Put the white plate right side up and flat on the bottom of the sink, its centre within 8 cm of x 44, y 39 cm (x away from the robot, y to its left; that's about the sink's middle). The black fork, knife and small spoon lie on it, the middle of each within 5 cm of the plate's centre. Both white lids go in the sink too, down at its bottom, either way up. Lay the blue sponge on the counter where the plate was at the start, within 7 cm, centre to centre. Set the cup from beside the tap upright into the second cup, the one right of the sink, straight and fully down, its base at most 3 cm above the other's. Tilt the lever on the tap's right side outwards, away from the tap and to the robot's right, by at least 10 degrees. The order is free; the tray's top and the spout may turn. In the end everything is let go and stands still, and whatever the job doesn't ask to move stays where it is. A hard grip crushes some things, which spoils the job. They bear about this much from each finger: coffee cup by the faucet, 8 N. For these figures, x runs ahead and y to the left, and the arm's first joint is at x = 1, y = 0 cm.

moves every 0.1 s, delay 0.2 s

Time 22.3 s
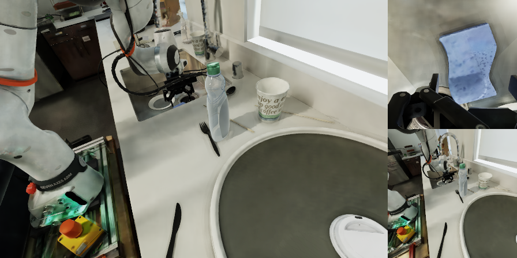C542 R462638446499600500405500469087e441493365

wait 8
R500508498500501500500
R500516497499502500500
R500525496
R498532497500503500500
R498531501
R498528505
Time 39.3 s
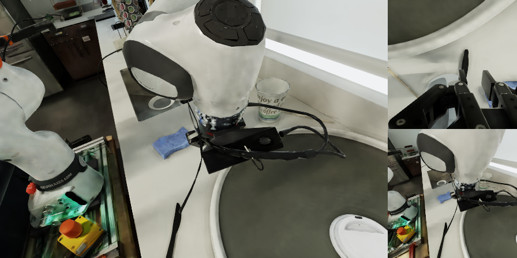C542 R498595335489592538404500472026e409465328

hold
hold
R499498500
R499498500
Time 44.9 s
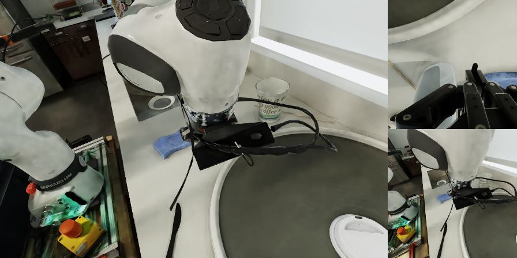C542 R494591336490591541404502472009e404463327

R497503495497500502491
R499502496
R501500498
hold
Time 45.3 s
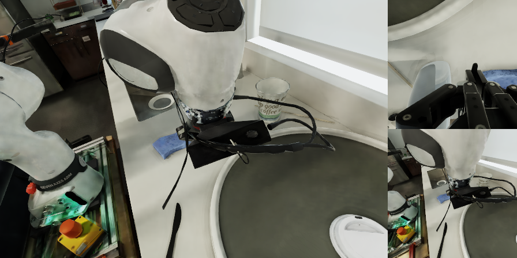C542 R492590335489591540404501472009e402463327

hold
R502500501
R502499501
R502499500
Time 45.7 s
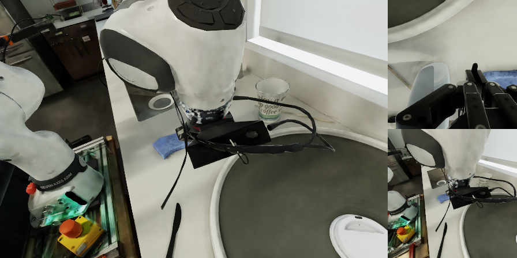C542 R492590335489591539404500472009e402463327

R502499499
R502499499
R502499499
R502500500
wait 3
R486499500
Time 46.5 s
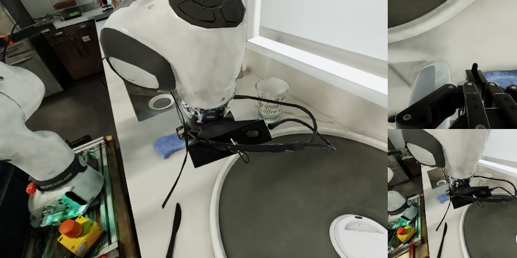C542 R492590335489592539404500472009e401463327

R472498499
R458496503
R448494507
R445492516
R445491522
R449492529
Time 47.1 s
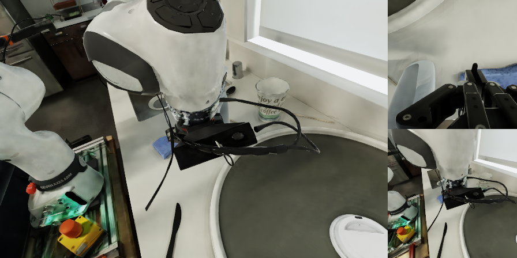C542 R485590335487592538404499471009e395462326

R452493533
R456495536
R460497539
R465498542501500498491
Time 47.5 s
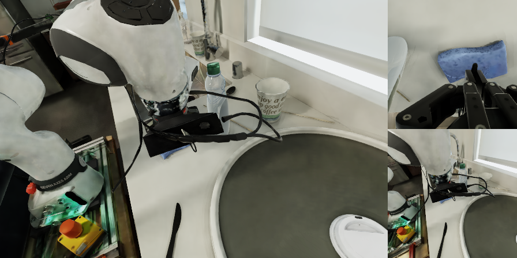C542 R472588342487591538404498471009e381462327

R469499546501499498491
R473501548502499497491
R475503549502499497491
R478505549502499497491
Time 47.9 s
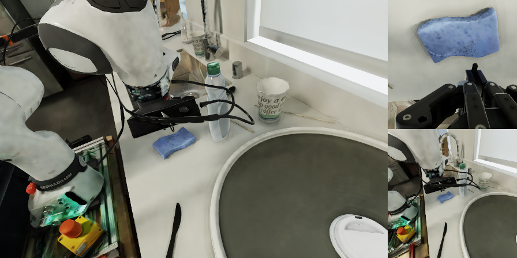C542 R462586353485592537405497469009e370463327

R480506549502499497491
R483508549502498497491
R484509549502498498491
R486512548
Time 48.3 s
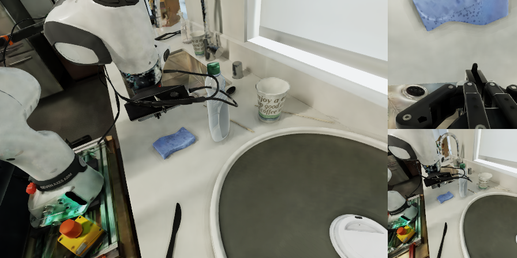C542 R456587369484592537406498465009e366464326

R488514548501499498491
R490518547501499499491
R491521546501498499491
R493523546
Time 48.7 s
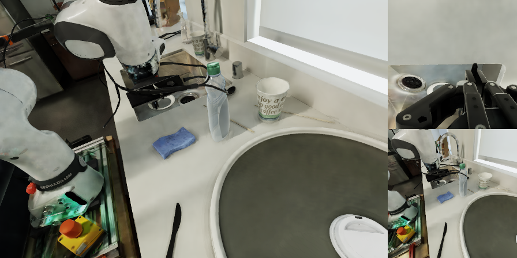C542 R452588381484592537407499463009e367464326

R496523547501498500491
R498523548
R500524549501498501491
R501526548501498501491
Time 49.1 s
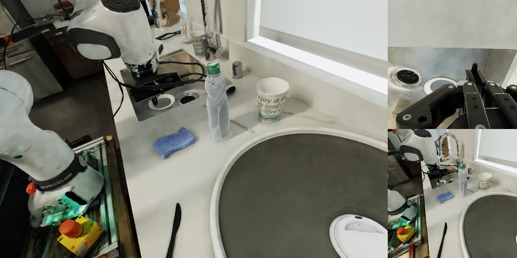C542 R449593393484592537409500459009e374462328

R501528548501498501491
R502529547501498500491
R502530547501497500491
R502531547500497499491
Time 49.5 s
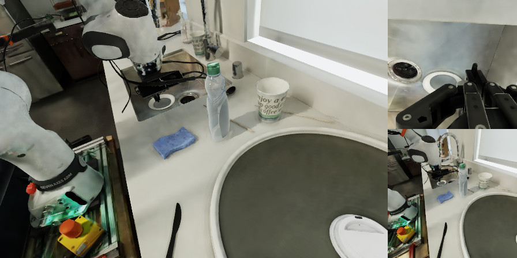C542 R447599406482591536410500457009e385462335

R502532546501497499491
R502532546501497499491
R502533546501497499491
R503533545501497499491
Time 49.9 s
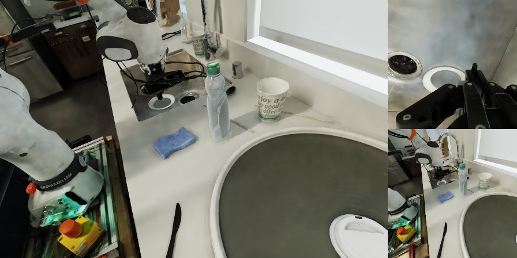C542 R446606421480591535411499453009e398464345

R503534545501497499491
R502534544501497499491
R502534544500497499491
R502535544500497499491
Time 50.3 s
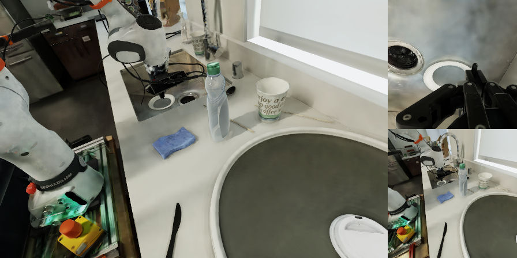C542 R445612432479591535413499450009e407467353

R502535544500497499491
R503536544
R502536543499498498491
R502536543499498498491
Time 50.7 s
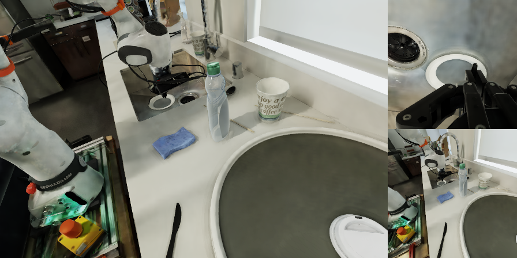C542 R444620446476591535416499447009e416474363

R502535542499498498491
R503529531
R504529525
R505528520499500497491
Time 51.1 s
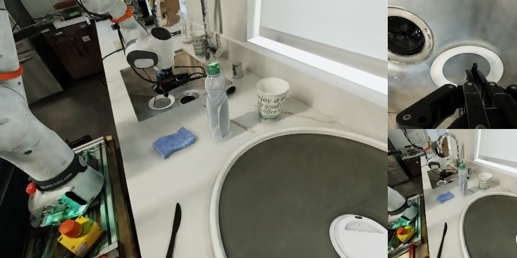C542 R443627456475590535417498444009e422481370

R505527517499500497491
R505522513499500497491
R505522508498501497491
R505521503498501497491
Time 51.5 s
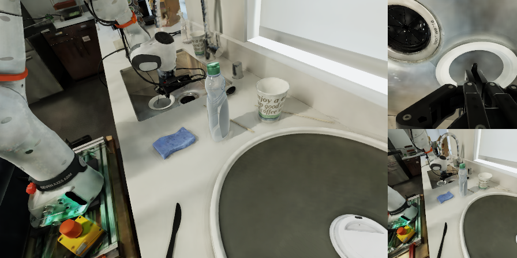C542 R443633463474590535418498443009e425487375

R504521500498501497491
R504520499499501497491
R504518499499500497491
R503518499499500497491
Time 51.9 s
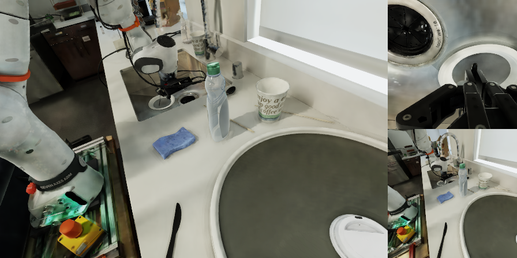C542 R443636464474590535417498444009e427490377

R503517499499500497491
R503517499499499497491
R502514499499499496491
R502512499500499496491
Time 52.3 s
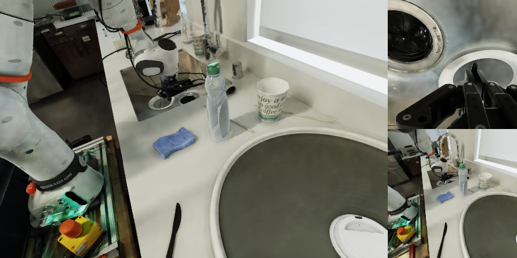C542 R443639464474590534417497445009e428492378

R502510498500499496491
R502508498500499497491
R502508498500499497491
R502508498500499497491e496503506
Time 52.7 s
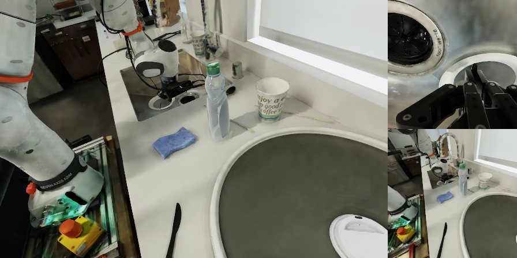C542 R443640465475591534417498445009e429493379

R501507498500499497491e496503506
R500505498
R500503499
hold
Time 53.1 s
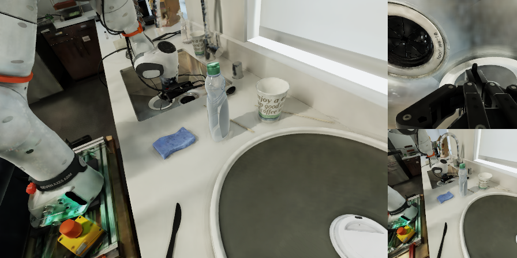C542 R444642464477591534417500444009e429494380

hold
R502499500
R501498500
hold
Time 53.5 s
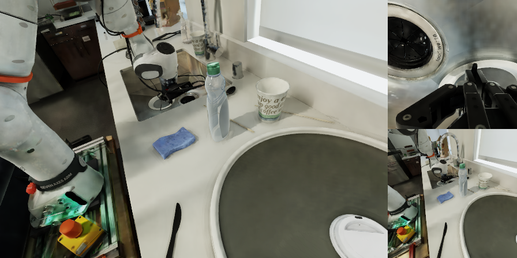C542 R444642464478591534417500444009e428494381

hold
hold
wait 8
R499499499499499501514
R498499499499499501510
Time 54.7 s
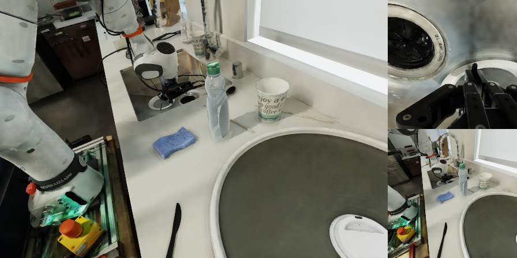C542 R444642464478591534417501444009e428494381

R498499499499499501510
R499500499
R501486497499501500511
R502472496499501500511
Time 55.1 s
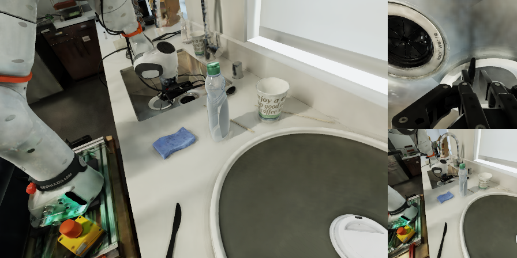C542 R444642464477591534417500444019e427493381

R507464487498510500509
R510460476497518499500
R512462465496524499500
R513465458496527499500
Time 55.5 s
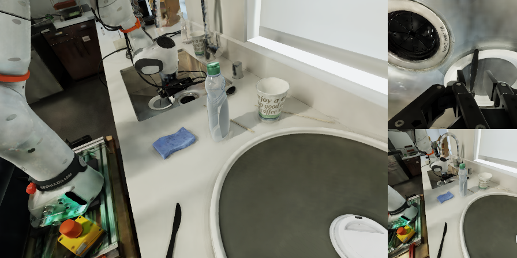C542 R446636465478591535415500447030e425490378

R514467455495529498500
R514468454495530498500
R513469454495531498500
R513469455496531498500
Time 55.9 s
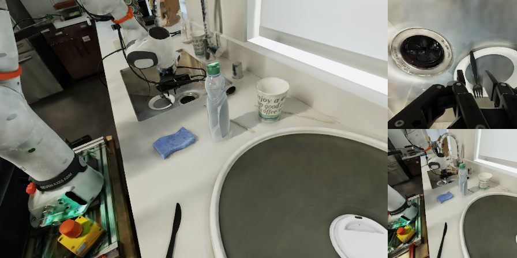C542 R451625456487592537405498470030e418480372

R513470454496530498500
R513471454496530498500
R512472453496530498500
R512473452496530498500
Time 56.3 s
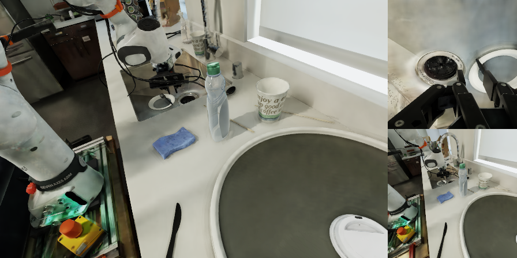C542 R457616443498594535400497503030e410472363

R511474452496530498500
R510475452496529499500
R509475452497529499500
R508476452498530499500
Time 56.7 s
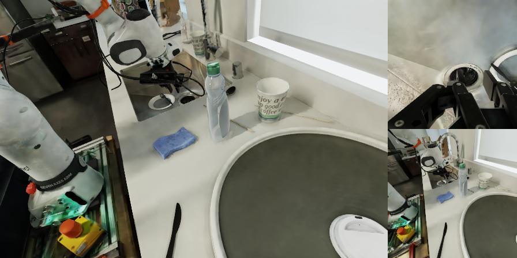C542 R461609432507595530404498528030e404468356

R506477452498530500500
R505478452499530501500
R506479451499529501500
R507479450499529501500
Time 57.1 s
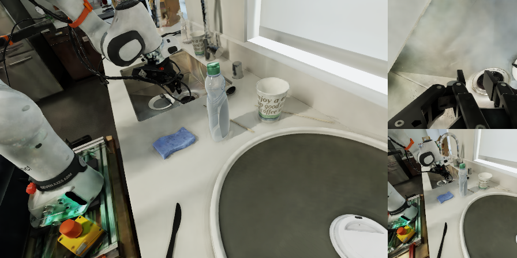C542 R466603420515596523416500555030e400464344

R507480450498529501500
R505481450498529502500
R504483450498529502500
R505485450498528501500
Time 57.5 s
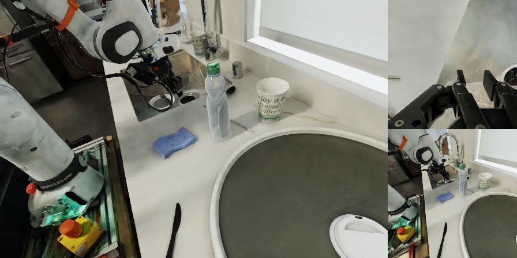C542 R469597404518597516439499579030e393462333

R504486449498528501500
R504488448498528501500
R503489448497529501500
R503490447497529501500
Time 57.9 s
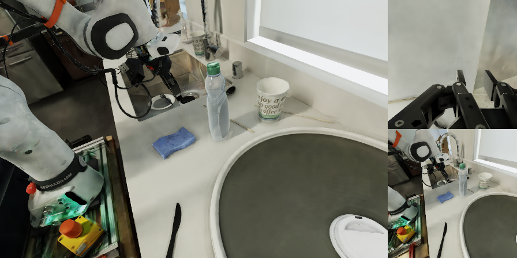C542 R471592390518598509464498593030e385461327

R503492448497529501500
R502493447498529501500
R502495447498529501500
R501496446498528501500
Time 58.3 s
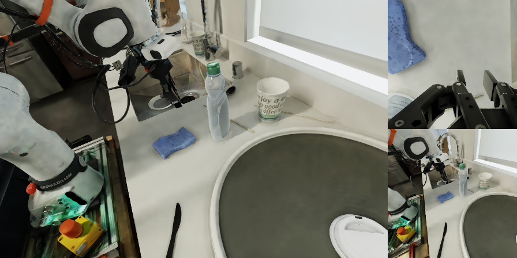C542 R473590378517598504488498599030e378462324

R500497447498528501500
R500498447498529501500
R499500447498529501500
R499501447498529501500
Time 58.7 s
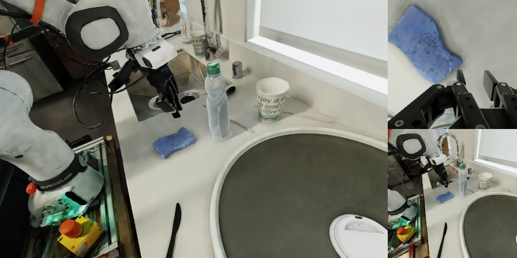C542 R473589363514599499517499599030e372463323

R498503447499529501500
R498503447499529502500e492501505
R497504447500529502500e495501505
R497505446500529502500
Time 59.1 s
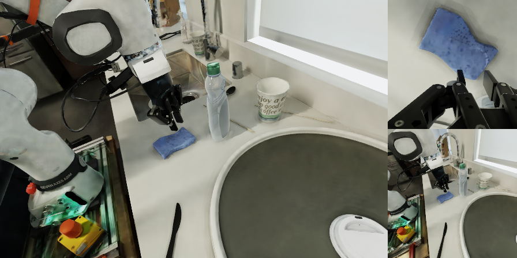C542 R473589348511599496544499590030e368463324

R497505446499529501500
R497506445499529502500
R497507446499529502500
R497508446499529502500
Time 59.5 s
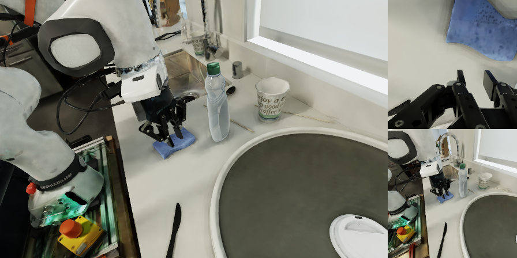C542 R473590332507600496571498571030e367464325

R497509445499529502500
R498510445499529503500
R500509444500529503500
R502509444500530503500
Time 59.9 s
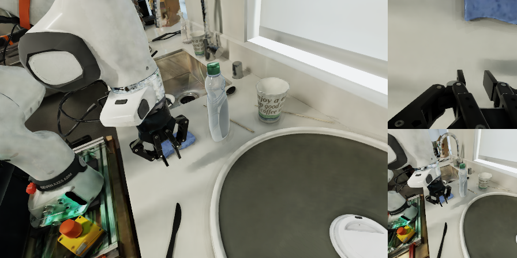C542 R471591318504600497588498548030e368463326

R504508443500530502500
R504509444500530502500
R505507459500521502500
R506507462500519502500
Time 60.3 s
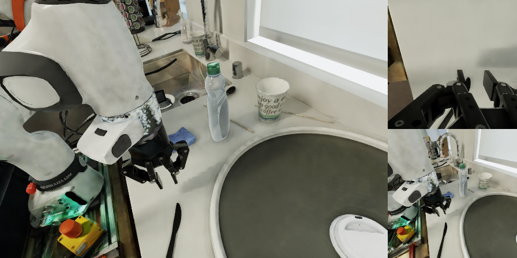C542 R470593303502600498598499521030e372463327

R506507465500518501500
R506507465500518501500
R506506472500514501500
R506506475499512501500
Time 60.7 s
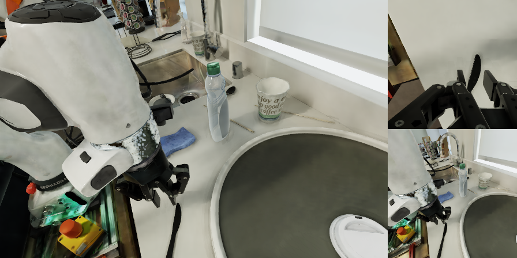C542 R470594295500600499600500505030e376462326

R506506478499510501500
R506505478499509500500
R506505479499508500500
R506505480499507500500
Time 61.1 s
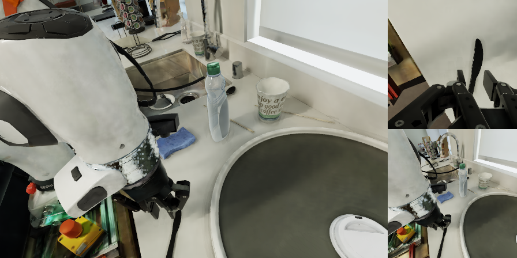C542 R469594289500600500600500494030e379462325

R506505481499507500500
R506505481499506500500
R506505481499506500500
R506505484499505500500
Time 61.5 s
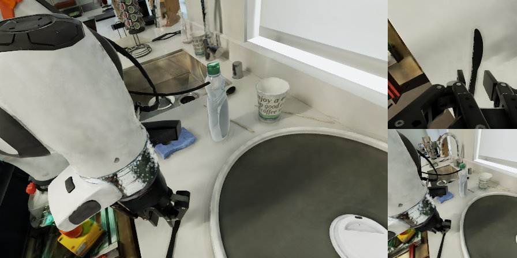C542 R469595286500600501599501489030e381462325

R506504487499504500500
R506504490499503500500
R506504491
R506504491
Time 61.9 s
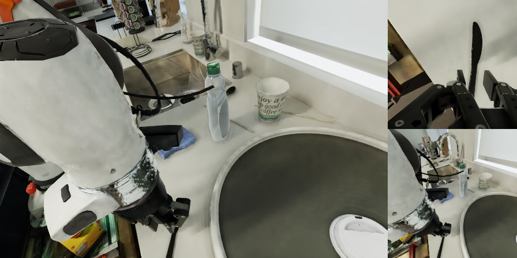C542 R470595284499600501599501487030e382462325

R506504491
R505504492
R504503495
R503502498
